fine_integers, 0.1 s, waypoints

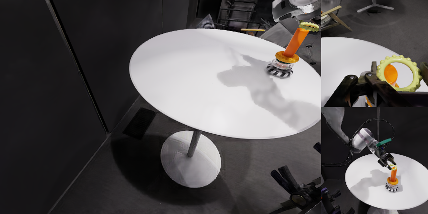R 596 -239 216, 8 -84 -54, -100 -9 0, 65. Camera 285 530 415, 62 -30 -73, -43 -90 1
59620,-23887,21572,17027,-15511,9286,6505

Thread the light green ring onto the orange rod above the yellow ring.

61388,-24730,21801,17230,-15170,9461,4343
